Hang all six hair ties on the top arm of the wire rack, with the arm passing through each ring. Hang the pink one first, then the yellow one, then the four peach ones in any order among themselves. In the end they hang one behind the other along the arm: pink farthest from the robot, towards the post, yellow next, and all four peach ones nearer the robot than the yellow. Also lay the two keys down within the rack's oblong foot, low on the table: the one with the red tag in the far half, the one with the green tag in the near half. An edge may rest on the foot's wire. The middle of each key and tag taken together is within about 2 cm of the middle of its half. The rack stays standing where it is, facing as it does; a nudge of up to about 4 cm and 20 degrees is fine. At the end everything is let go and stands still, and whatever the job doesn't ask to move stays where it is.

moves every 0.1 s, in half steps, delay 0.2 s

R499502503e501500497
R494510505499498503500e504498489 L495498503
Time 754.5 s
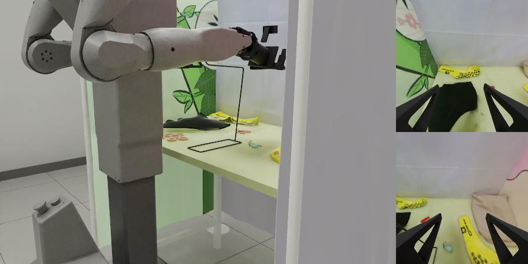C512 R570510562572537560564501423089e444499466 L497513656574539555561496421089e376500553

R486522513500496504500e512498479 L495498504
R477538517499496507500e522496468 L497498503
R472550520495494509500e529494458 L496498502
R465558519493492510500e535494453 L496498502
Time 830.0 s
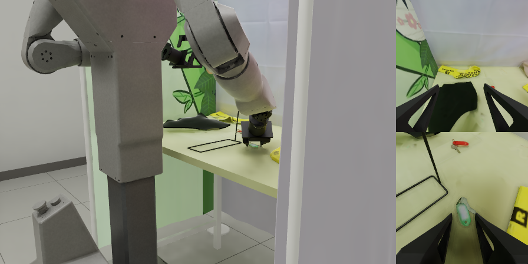C512 R550579568501571570600500498046e505491443 L497513656574539555561496421089e376500553

R500508500
R500508500
R500510500
R500508500500502500468
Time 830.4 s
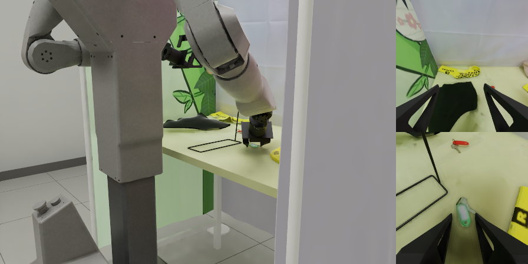C512 R550579568501571571600500499046e505491443 L497513656574539555561496421089e376500553

R500508500499504498468
R504506498498504496480
R500500500500500500492
R500500500500500500492
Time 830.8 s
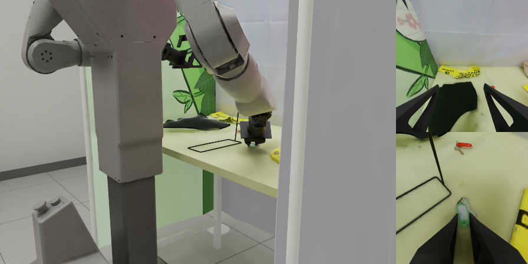C512 R549579568500570571600500500023e505491443 L497513656574539555561496421089e376500553

R502498499500500500492
hold
hold
hold
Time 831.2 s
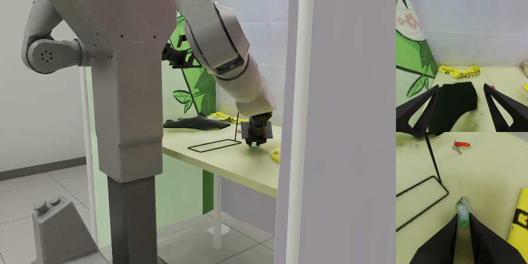C512 R549579568500570571600500500023e505491443 L497513656574539555561496421089e376500553

R500504496497504499514
R502506495497506499513
R501506497499504498510
R497508497
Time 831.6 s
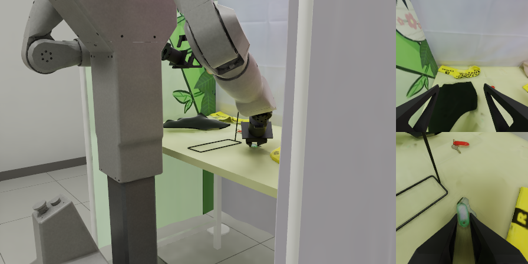C512 R551579568503571571600499498033e505491443 L497513656574539555561496421089e376500553

R497506499498500501481
R497504499498500501481
R500504500500500500488
R501504497500500500492
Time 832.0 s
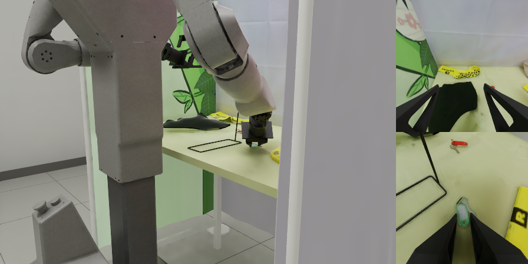C512 R550579568502571571600499498023e505492443 L497513656574539555561496421089e376500553

R501504497500500500492
R501504497498502501492
R499486498
R499470498
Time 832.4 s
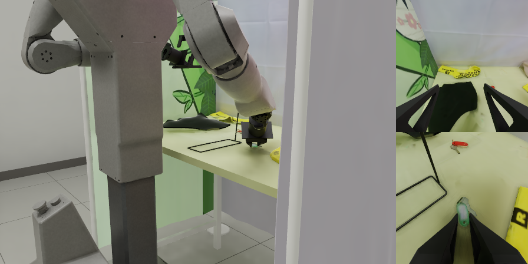C512 R550579568502571571600499497023e505491443 L497513656574539555561496421089e376500553

R474450497500498500490
R454436495502496499490
R406456486503492501490
R363482480501490502490
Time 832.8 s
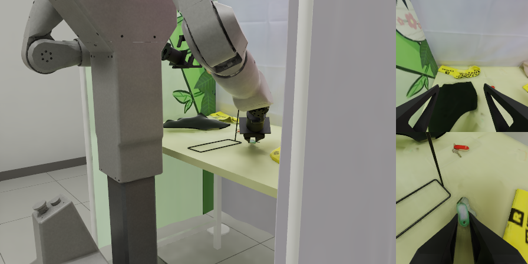C512 R546572568503572570600498498023e503490439 L497513656574539555561496421089e376500553

R337496476501490502490
R328498476500490504490
R366506483502492504490
R403516490502496504490
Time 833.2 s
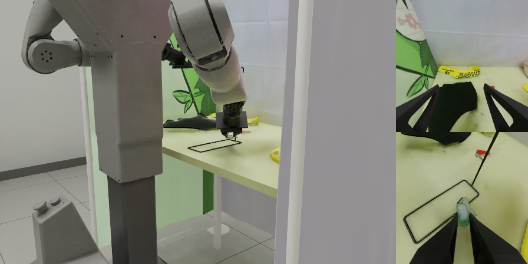C512 R520570563499572570600498503023e496486432 L497513656574539555561496421089e376500553

R452520496
R480514500
R495506503
hold
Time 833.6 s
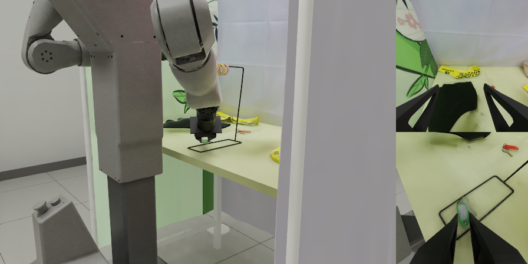C512 R505574562496572569600500505023e489485429 L497513656574539555561496421089e376500553

R500494504
R502494504
R502494504
R501496502
hold
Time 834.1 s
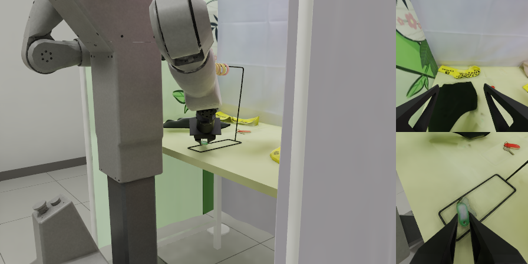C512 R506575562497572570600500505023e488485429 L497513656574539555561496421089e376500553

hold
R498508496
R497518495
R499522494
R500522496500498500490
R498512501
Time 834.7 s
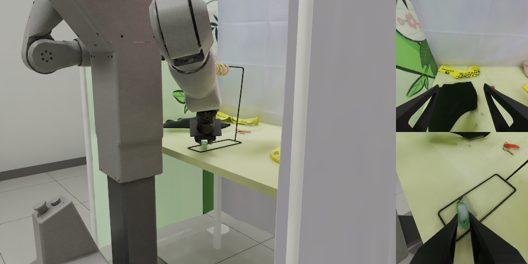C512 R506577561497571570600500505023e488485430 L497513656574539555561496421089e376500553

R499506503
R499504503
R498504501
hold
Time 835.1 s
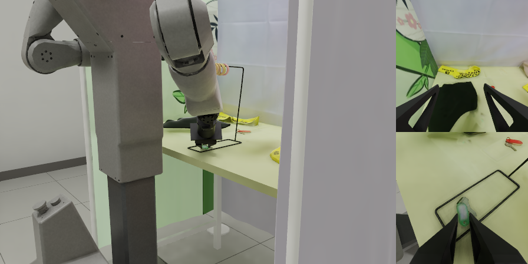C512 R506579561497571570600499505023e488486430 L497513656574539555561496421089e376500553

hold
hold
hold
R498500501500500500514 L516512492499506503460
R498500501500500500514 L532526483499514507460
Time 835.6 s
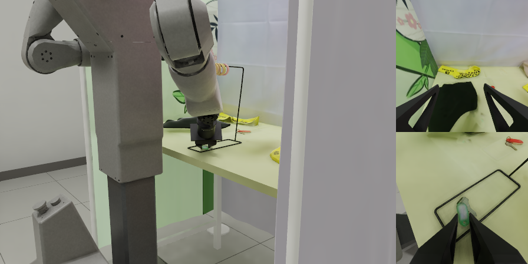C512 R506579561496571570600499506023e488486430 L497513656574539555561496421089e376500554

R500488496500500500512 L563552469500526513466
R500476491 L585570461499536516487
R508454474500502500500 L597580457498540519500
R518440454500504500500 L595578463498540521500
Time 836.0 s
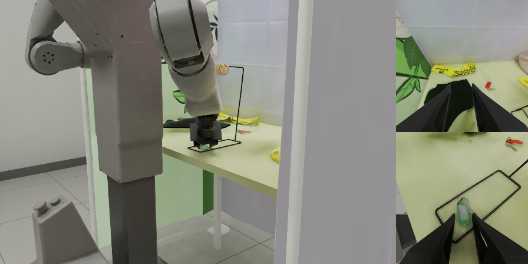C512 R505577562496570571600499506035e489484428 L508523649579545542548498412041e378502562

R547442425501510497500 L598576464500540520500
R565450408503514497500 L598576464500540520500
R566462405503514497500 L597576466500540520500
R559468409502512499500 L599578465500540520500
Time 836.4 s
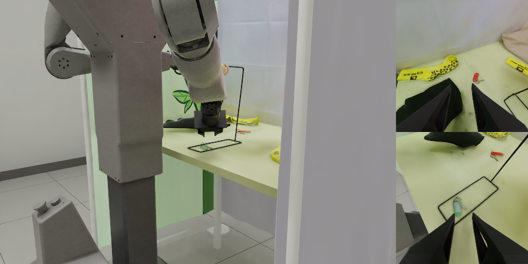C512 R515564552502568573600498499035e491475420 L527539638580557518521501402041e385506580

R538478434502510499500 L601578466500540520500
R522486457502506499500 L608582461498542521500e613502597
R500496480e518478487 L589580472499536516500e601498576
R497498493e522486494 L571576482500528513500e590496557
